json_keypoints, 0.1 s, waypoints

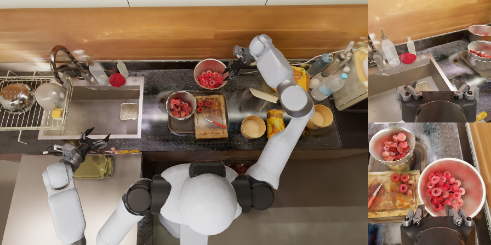R 638 -191 178, 2 40 -92, 100 -5 0, 47. L 300 460 245, 76 -29 -58, -37 -93 -2, 90. Camera 14 58 1235, 31 -1 -95, -2 -100 0
{"right": {"points": [634.8, -239.3, 287.7, 603.9, -189.4, 177.8, 671.2, -192.6, 178.1]}, "left": {"points": [209.0, 494.3, 315.1, 280.3, 408.8, 244.1, 320.5, 511.0, 246.5]}}

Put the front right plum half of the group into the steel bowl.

{"right": {"points": [624.7, -255.6, 304.0, 593.4, -205.7, 194.1, 661.0, -208.8, 194.3]}}
